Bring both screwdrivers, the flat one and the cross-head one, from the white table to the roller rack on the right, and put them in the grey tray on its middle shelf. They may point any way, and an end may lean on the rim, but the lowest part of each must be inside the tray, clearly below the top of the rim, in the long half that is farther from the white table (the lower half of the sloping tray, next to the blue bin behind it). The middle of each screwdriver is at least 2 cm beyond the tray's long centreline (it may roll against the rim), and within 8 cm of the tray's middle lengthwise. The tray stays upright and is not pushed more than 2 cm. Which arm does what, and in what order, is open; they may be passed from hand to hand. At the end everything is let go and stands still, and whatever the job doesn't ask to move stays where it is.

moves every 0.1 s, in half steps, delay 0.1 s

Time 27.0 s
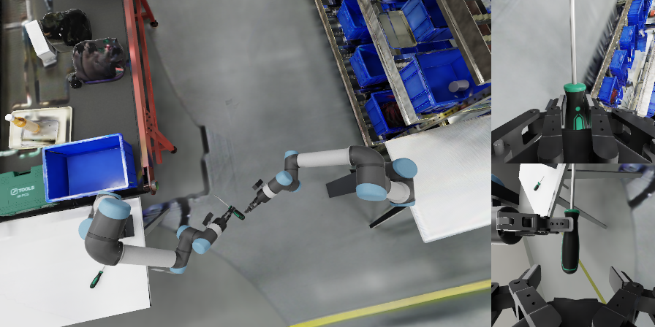C578 R504845255436557448536582545075 L485853256548564560540423550024

R477516482500500500485
R477516482
R477516482498500498500
R477518482
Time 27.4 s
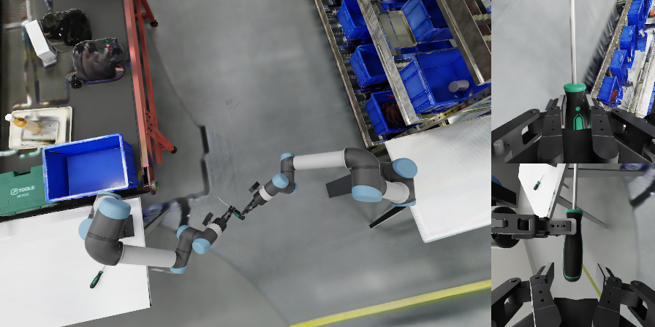C578 R499848252436556447536582544052 L485853256548564560540423550024

R479518482
R481516482
R482514485
R484514487
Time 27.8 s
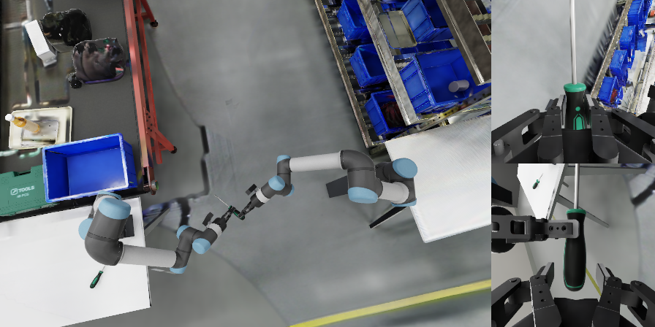C578 R496850249437556447537582544052 L485853256548564560540423550024

R489510492
R495508495500500498492
R497508495500500498492
R497506495500500498483 L500498500
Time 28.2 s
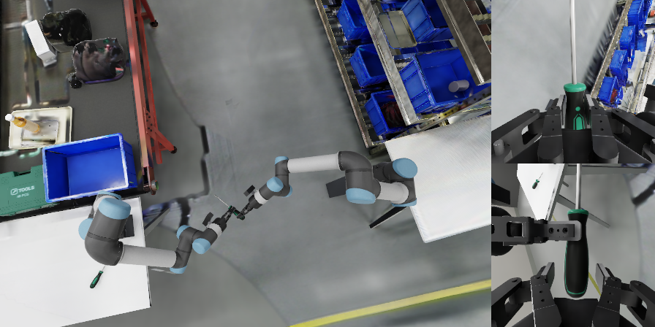C578 R494851248437557447537582544044 L485853256548564560540423550024

R498504498500500498490
R500500500500500498481 L500496500
R500500500500500500490 L500496500
R500498500500502500467 L500494500
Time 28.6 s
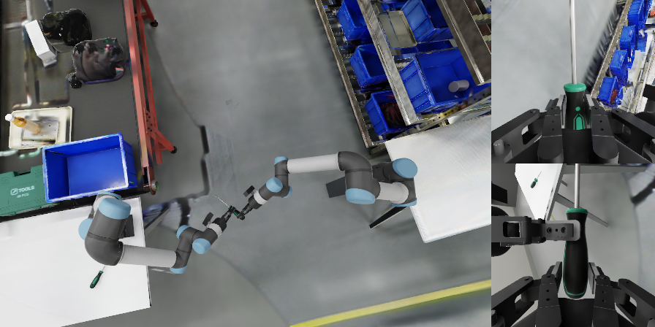C578 R494851247438557447538582544031 L485853256548564560540423550024

R500496500500502500471 L500492500
R500494500500500500471 L502492500
R500494500500500500471 L502492500
R500494500 L500490500500500500540
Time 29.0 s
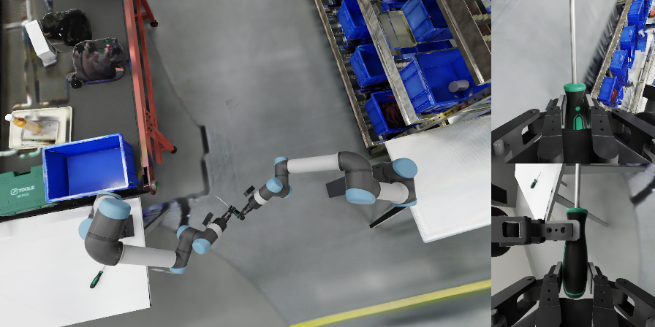C578 R494851247438557447538582544029 L485853256548564560540423550024

R498492502 L500490500500500500540
R500490502 L500488500500500500540
R500488502 L502488500500500498540
R502482502 L498478498498500498539
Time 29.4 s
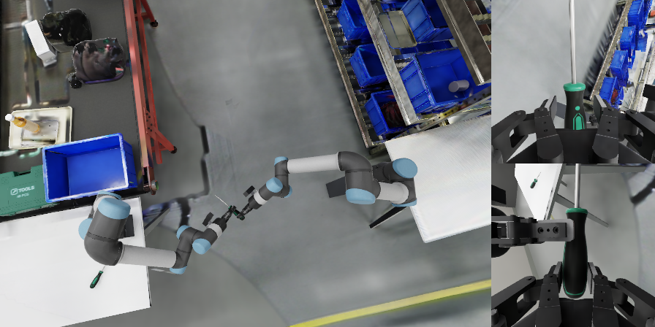C578 R494851247438557447538582544029 L485853256547564560541423550053

R503474505 L495468495498500500526
R505470507 L491462492500500500513
R507468509 L491464490
R503478507 L495474493
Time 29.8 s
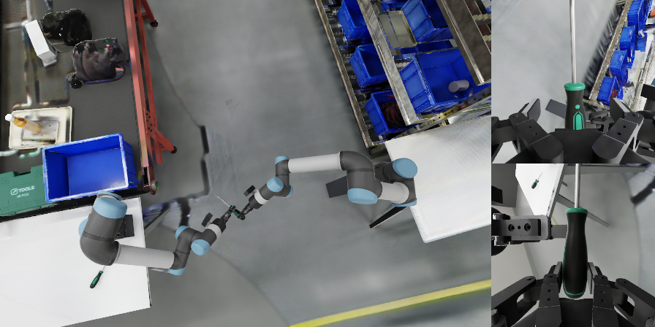C578 R495848248438557447538581544029 L484848255548564560540423550085

R501486504 L496486497
R499494504 L498494502
R499494504 L500494502
R499494504 L500494502
R500496502 L498494502
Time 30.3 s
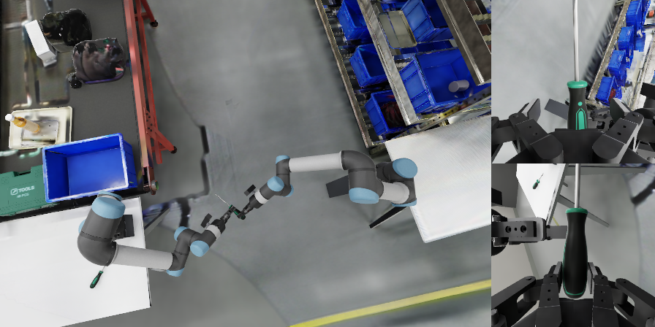C578 R495846248437557447538582544029 L484846255548564560540423550085

L498498502
hold
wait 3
R495500519502502500490
R484500570508506503490
